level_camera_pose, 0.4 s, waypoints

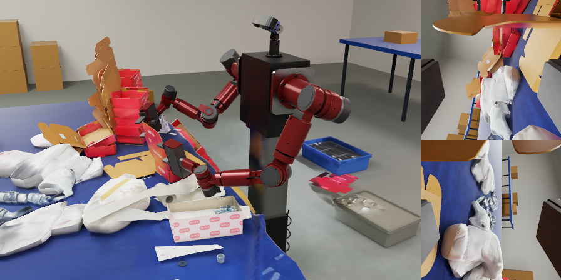R -340 681 2025, -35 20 -91, -22 -97 -13, 66. L -197 684 1720, -60 4 80, 24 96 13, 65. Camera 877, 0 34 94, 100 0 0
R415670756465520409478403487066 L451671680440504580524596513065

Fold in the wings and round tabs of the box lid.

R415670756465521409477403487066 L450671680439504579522597513065
